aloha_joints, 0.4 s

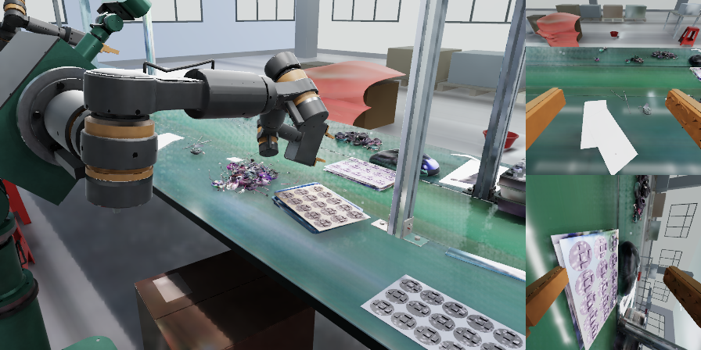R joints 37 96 134 56 22 -49 -146, 747 -101 85, 90 0 -44, 44 1 90, 72. L joints -128 -5 13 -143 90 -91 132, 321 495 366, 93 -1 -36, 0 -100 1, 72. Camera -172 -891 479, 59 71 -38, 77 -64 0
[-2.238, -0.090, 0.235, -2.488, 1.575, -1.583, 2.302, 1.00, 0.653, 1.674, 2.332, 0.972, 0.383, -0.848, -2.556, 0.99]

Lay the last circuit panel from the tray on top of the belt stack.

[-2.238, -0.090, 0.235, -2.488, 1.575, -1.583, 2.302, 1.00, 0.884, 1.548, 2.301, 1.398, 0.406, -1.030, -2.455, 1.00]
